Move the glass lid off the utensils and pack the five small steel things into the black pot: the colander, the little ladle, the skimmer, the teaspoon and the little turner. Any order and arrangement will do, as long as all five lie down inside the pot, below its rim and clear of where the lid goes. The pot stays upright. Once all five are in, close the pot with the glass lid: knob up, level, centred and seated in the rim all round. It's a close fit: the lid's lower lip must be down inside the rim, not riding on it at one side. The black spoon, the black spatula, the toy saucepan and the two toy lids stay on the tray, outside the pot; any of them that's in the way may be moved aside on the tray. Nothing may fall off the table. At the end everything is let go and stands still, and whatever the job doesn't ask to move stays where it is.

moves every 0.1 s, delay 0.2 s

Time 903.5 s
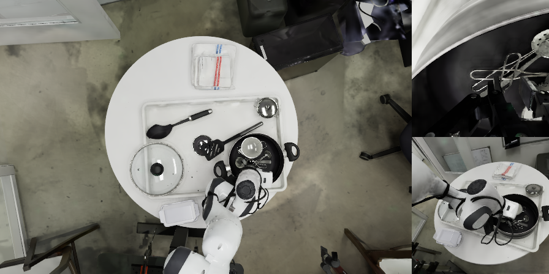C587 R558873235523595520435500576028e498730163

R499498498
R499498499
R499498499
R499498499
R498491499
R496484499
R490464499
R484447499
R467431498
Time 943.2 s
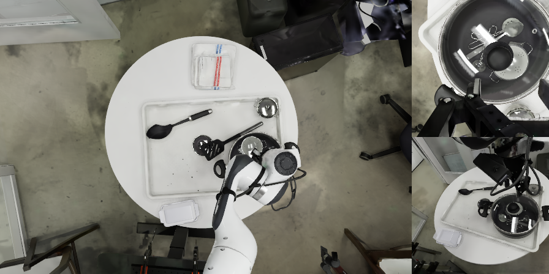C587 R558820242500600499418500557068e497704152

hold
hold
hold
hold
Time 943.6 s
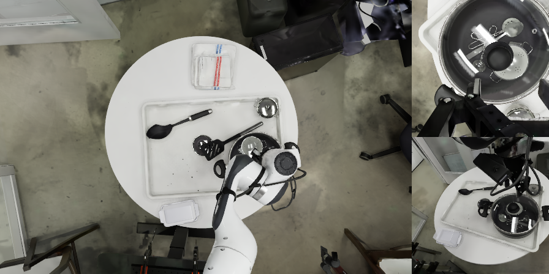C587 R558820242500600499418500557068e497704152

hold
hold
hold
hold
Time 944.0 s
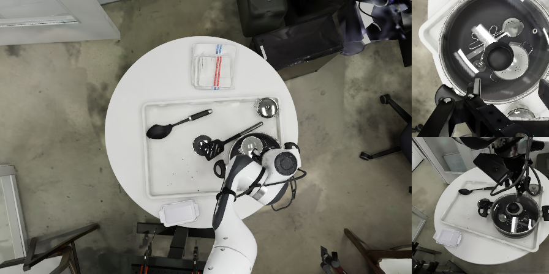C587 R559820242500600499418500557068e497704152

done
